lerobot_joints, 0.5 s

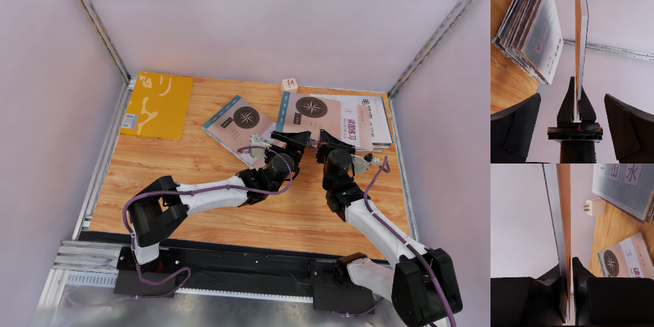R joints 22 73 35 21 31 97, 396 -213 215, 95 -19 -24, -25 0 -97, 5. L joints -59 110 73 20 -37 -103, 354 -140 219, 91 -35 -24, 25 -4 97, 77. Camera -42 17 921, 41 1 -91, 7 -100 2
{"right_j1.pos": 21.7, "right_j2.pos": 73.0, "right_j3.pos": 35.2, "right_j4.pos": 21.5, "right_j5.pos": 31.3, "right_j6.pos": 96.8, "right_grip.pos": 6, "left_j1.pos": -59.2, "left_j2.pos": 109.9, "left_j3.pos": 73.0, "left_j4.pos": 20.4, "left_j5.pos": -37.0, "left_j6.pos": -102.7, "left_grip.pos": 92}

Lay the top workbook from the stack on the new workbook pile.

{"right_j1.pos": 21.7, "right_j2.pos": 73.1, "right_j3.pos": 35.2, "right_j4.pos": 21.5, "right_j5.pos": 31.1, "right_j6.pos": 96.8, "right_grip.pos": 0, "left_j1.pos": -54.7, "left_j2.pos": 116.6, "left_j3.pos": 82.1, "left_j4.pos": 18.1, "left_j5.pos": -32.4, "left_j6.pos": -102.9, "left_grip.pos": 40}
